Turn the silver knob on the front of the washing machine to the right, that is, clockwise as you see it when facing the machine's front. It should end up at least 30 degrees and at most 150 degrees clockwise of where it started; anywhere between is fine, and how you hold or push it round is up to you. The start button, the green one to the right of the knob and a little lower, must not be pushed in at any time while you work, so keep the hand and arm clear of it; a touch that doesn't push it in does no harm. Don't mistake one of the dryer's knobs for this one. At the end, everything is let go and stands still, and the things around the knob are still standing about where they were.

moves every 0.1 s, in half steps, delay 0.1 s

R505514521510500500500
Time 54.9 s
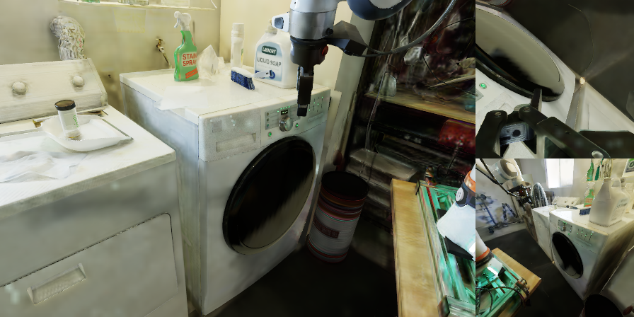C529 R543554412510598520483521404087e649454374

R507528542522498500500
R513552577539498498500
R518570598551498500500
R520582611557496501500
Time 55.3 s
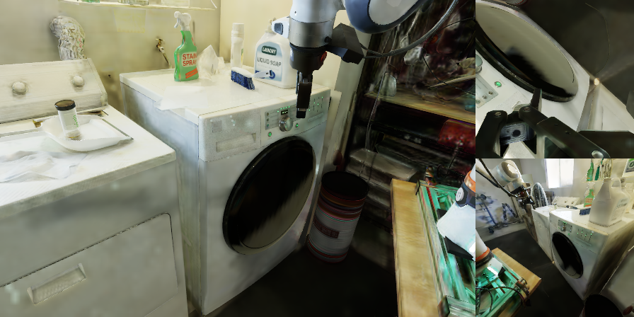C529 R545558421511593535485536408087e647454375

R521586613559496502500
R522582611559496502500
R518580611559496502500
R514578610559494502500
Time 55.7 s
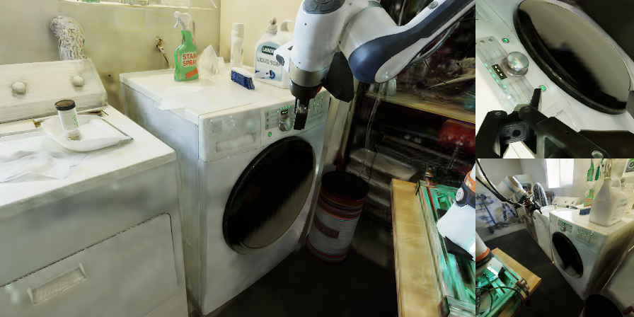C529 R549570440511577563487564424087e639455378

R512578611556494503500
R511576613557496501500
R513570618559496502500
R506560610555496501500
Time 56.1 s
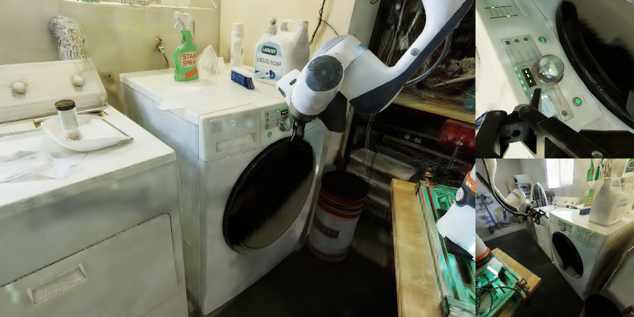C529 R553580457509554584490584447087e627458387

R498554605550496502500
R491540588540498503500
R488530571532498503500
R486516544520500503500
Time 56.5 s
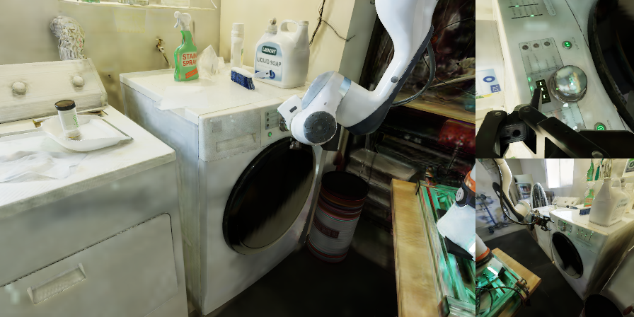C529 R554588471507534594492594467087e615464395

R486504524511500504500
R488494512508500503500
R489490506506498503500
R493490505506498503500
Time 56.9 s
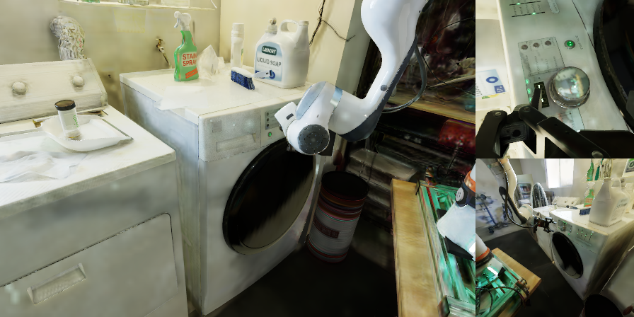C529 R553589473508531595491595470087e611468398

R493492505
R497494504
R498496502
hold
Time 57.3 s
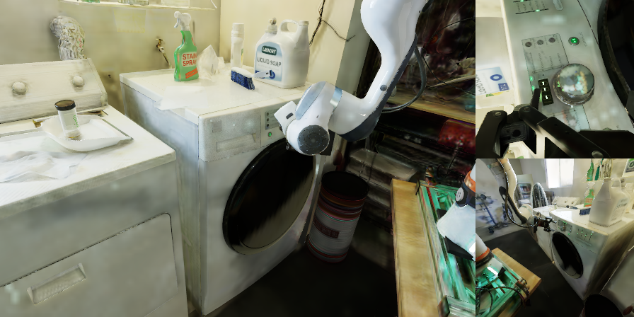C529 R553588474507529596490595472087e610468398

hold
hold
hold
R494506521
R487512542
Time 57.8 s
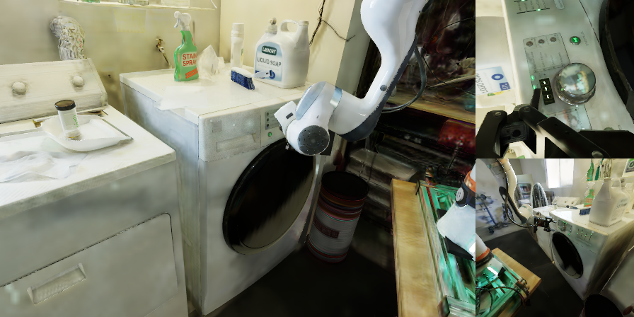C529 R552588474506528596490596472087e610468399

R489520565
R493530580
R498534573
R498536559492500501500
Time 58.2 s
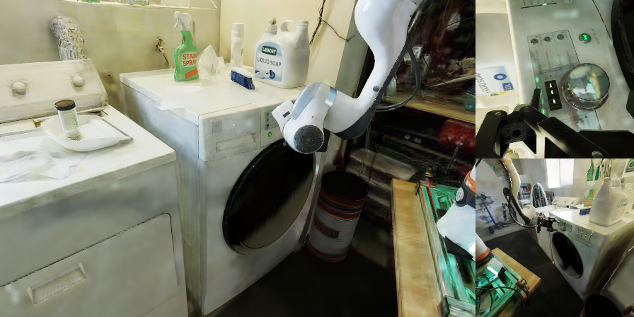C529 R552589484506525596490596475087e608470402

R498530538492500501500
R494522523492498501500
R494516511494498501500
R495514507494498501500
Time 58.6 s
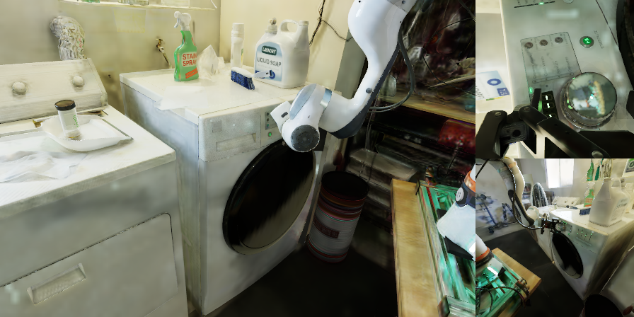C529 R552591489507526596491596475087e607472405

R497514506492500501460
R499512506491500503460
R499512506491500503460
R499512504492500501460
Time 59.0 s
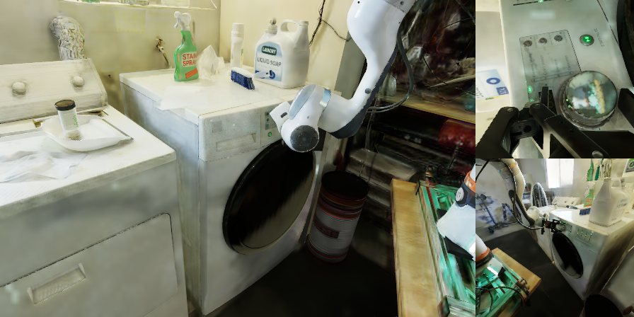C529 R552591489506526596491596475064e607473405

R499512504494500501460
R501504506496500501460
R501500508496500501460
R501500508496500501460
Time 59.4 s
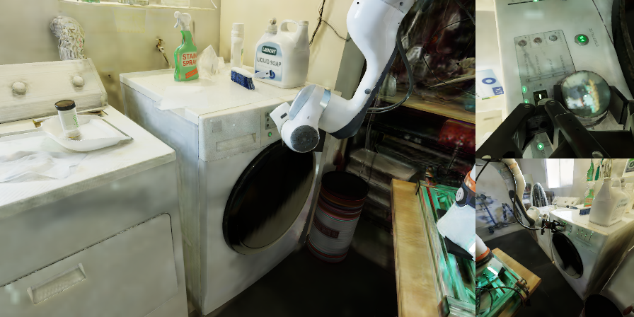C529 R551593489506527596491596473052e607473405

R501500508496500501460
R501500508
R501500504488502512490
R502500500478504523490
R502502500468506535490
R502502500460508544490
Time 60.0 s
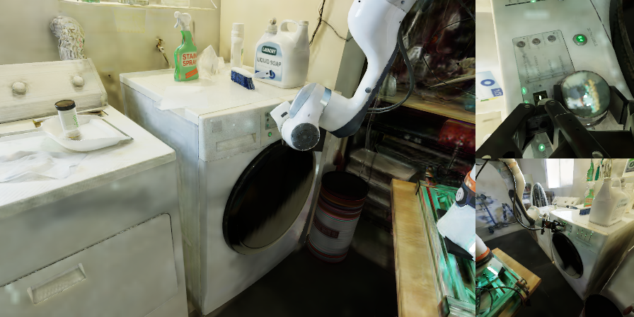C529 R551593489505532595485594469052e609471405

R502502500455510547490
R502502500455510549490
R500502500455510547490
R500502500457510548490
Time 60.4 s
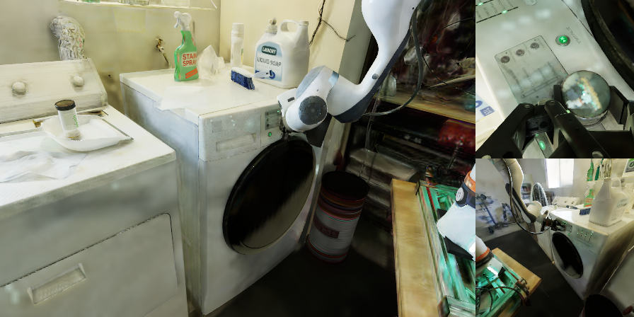C529 R551593489500551586463580453052e616467405

R500502498458510546490
R500502498458510546490
R500502498458510546490
R500502498458508546490
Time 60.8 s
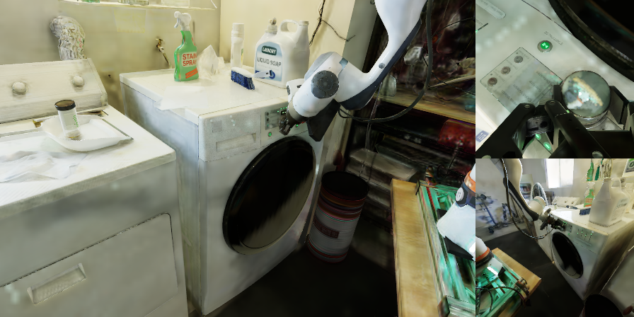C529 R551594488491566575445559441052e622464405

R500502498460508546490
R498502498460508546490
R498502498463508540490
R500500498465508537490
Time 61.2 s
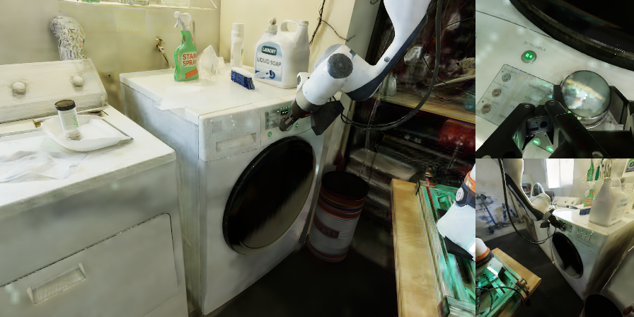C529 R551594488477575562432533435052e626464407

R500500498476504524490
R500500500485502516490
R500500500491502507490
R500500500495500505490
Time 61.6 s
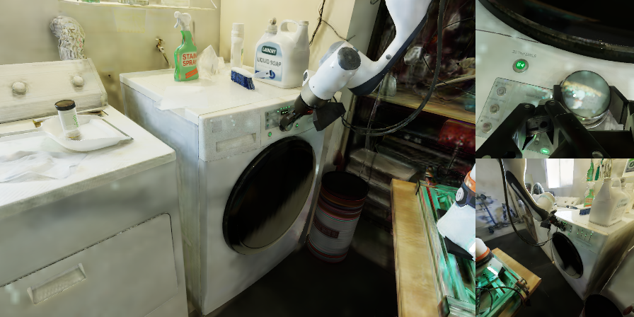C529 R551594488471578556428521434052e627464410

R500500500495500503490
R500500500495500503490
hold
R502500500498500502536
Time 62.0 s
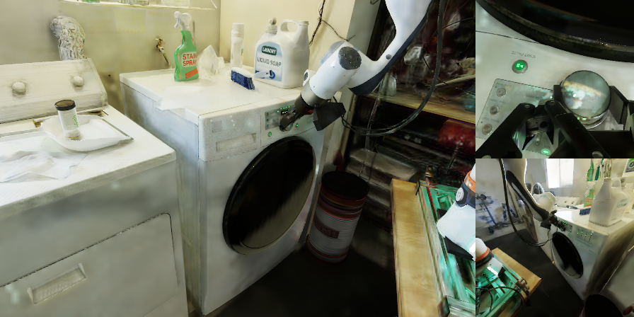C529 R551594488471578555428520434052e627464410

R502498498498500502536
R503492494500500500536
R502486488500498500528
R504468474500498500519
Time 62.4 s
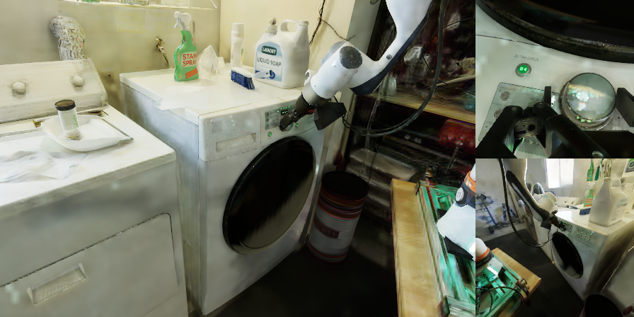C529 R552594489471579554427518434078e628464410

R510450463500498500510
R521430451
R530418442
R536418441505498497500
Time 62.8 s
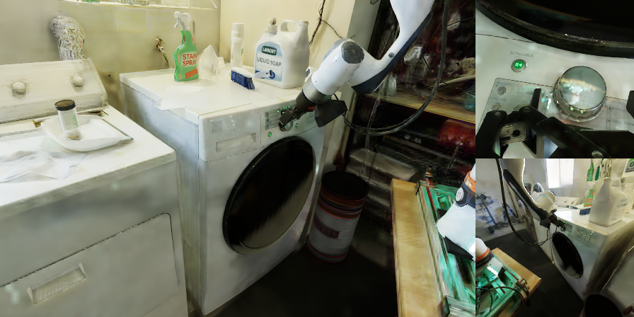C529 R551589485469579553427516434087e630462406

R540424444507498495500
R534444455505498495500
R528464466505498495500
R520478475503498496500
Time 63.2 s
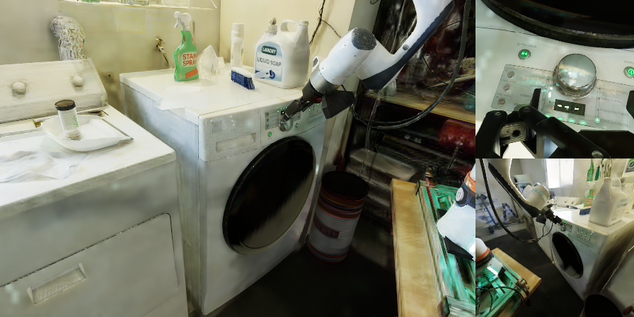C529 R554581481470579554427517434087e635458399

R516486480
R513490484
R511488484
R509488485
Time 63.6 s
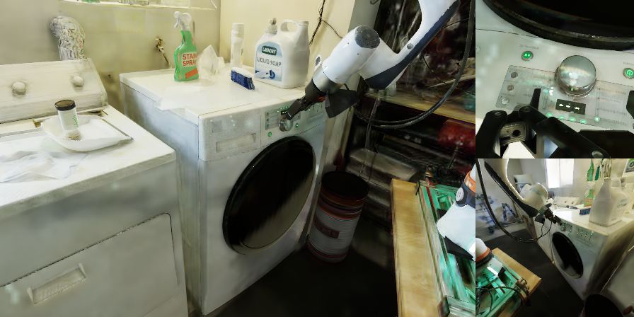C529 R556581480470579554427517434087e636457397

R506488489
R503492494
R502496498
hold
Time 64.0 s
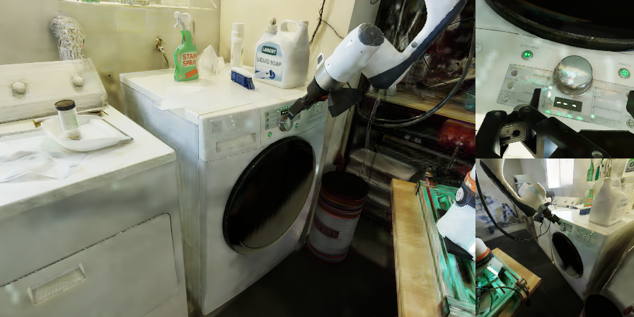C529 R556579478470579554428518433087e637456394

R499504504
R499504504
R497504504
R497504504
R497504504
R497504504
R497504504
R497504504
R497504504
R497504504
R497502504
